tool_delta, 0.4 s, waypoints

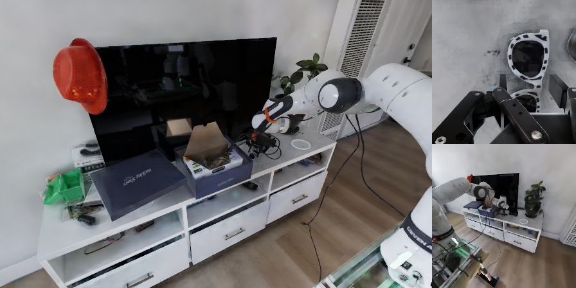R 228 716 1031, -20 97 9, -84 -22 49, 53. Camera 743, 0 54 84, 100 -1 0

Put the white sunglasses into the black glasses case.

R498501506498498500499
